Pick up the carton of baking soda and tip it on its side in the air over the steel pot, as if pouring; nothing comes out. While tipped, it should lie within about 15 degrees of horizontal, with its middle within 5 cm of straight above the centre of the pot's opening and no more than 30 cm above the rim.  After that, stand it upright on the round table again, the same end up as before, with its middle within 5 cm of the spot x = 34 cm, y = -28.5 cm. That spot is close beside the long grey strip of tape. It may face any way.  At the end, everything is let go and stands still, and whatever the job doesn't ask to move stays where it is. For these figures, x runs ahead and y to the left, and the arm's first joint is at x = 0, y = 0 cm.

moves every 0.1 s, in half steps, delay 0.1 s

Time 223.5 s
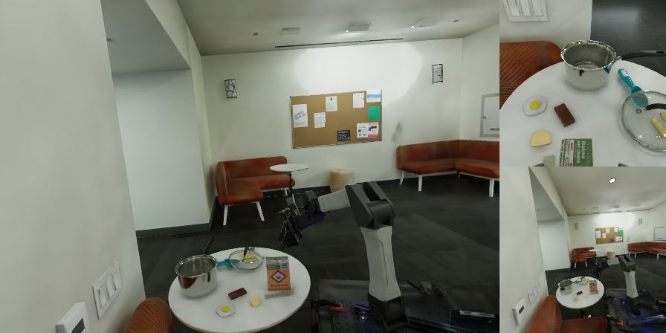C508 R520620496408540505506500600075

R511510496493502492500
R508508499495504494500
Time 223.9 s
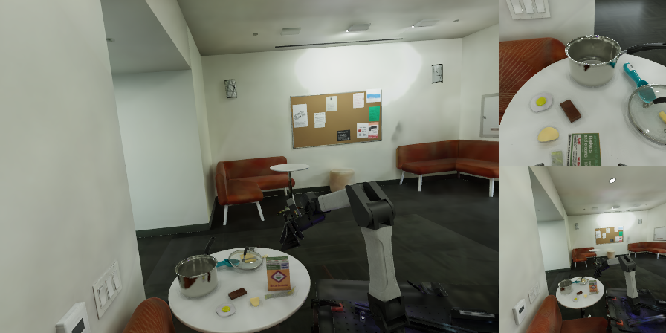C508 R521621494409542503505504600075

R504502508
R502502507
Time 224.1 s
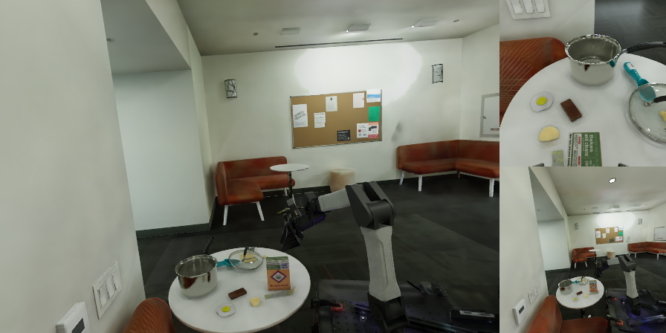C508 R521621494409542504506504600075

R501502506
R499502504
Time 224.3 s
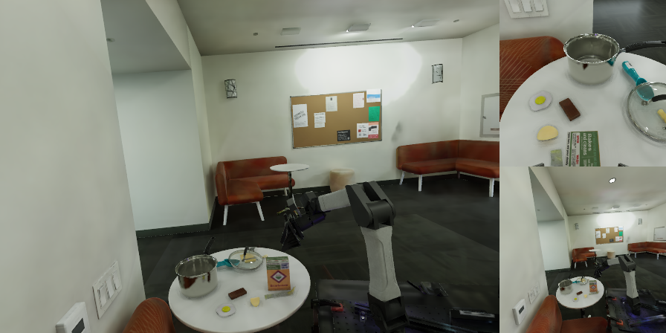C508 R521621495410543504507504600075

hold
hold
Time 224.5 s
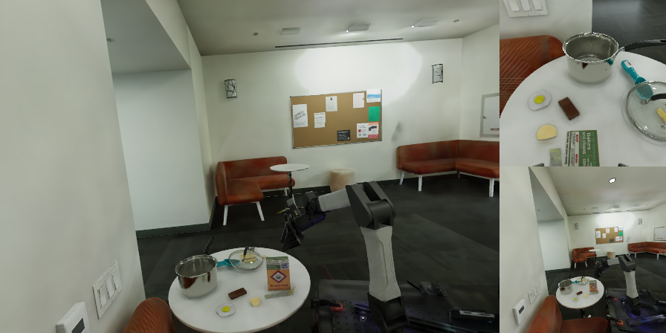C508 R522621495410543505507503600075

hold
hold
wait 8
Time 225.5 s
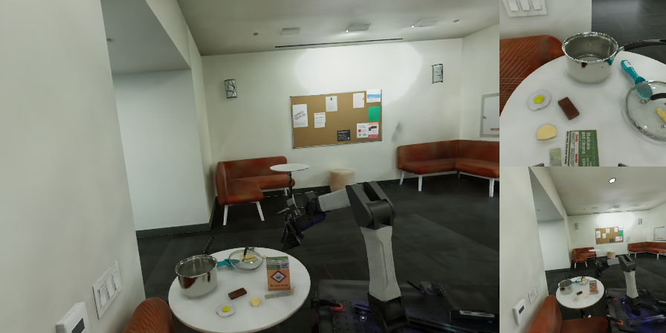C508 R522621495410543505507503600075

hold
hold
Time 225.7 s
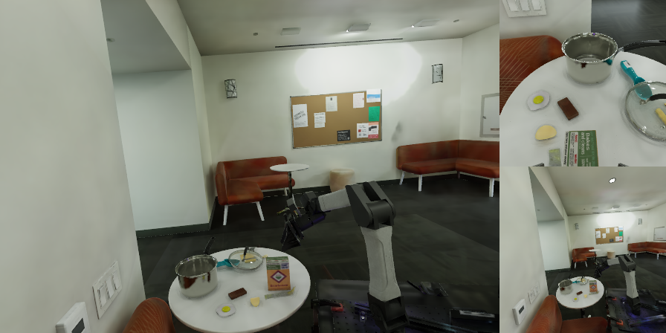C508 R521621495410543505507503600075

done
